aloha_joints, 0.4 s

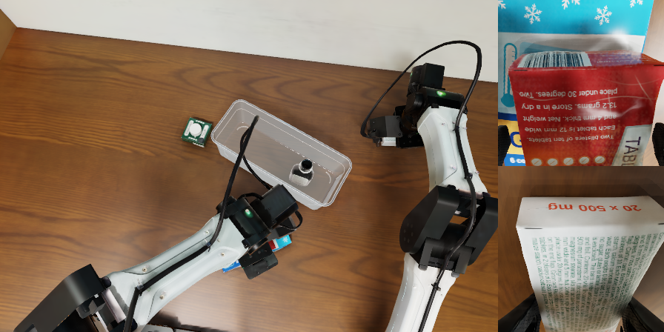R joints -5 151 133 -58 17 -105, 557 -349 26, 21 -31 -93, 98 14 17, 47. L joints -45 104 66 -50 2 13, 230 21 54, 1 -5 -100, -84 -53 2, 89. Camera 156 13 777, 33 4 -94, 13 -99 1
[-0.779, 1.811, 1.147, -0.871, 0.042, 0.226, 1.00, -0.085, 2.630, 2.322, -1.008, 0.293, -1.830, 0.53]

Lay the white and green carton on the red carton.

[-0.738, 1.764, 1.306, -1.026, 0.043, 0.169, 1.00, 0.004, 2.306, 2.054, -1.020, 0.284, -1.864, 0.46]
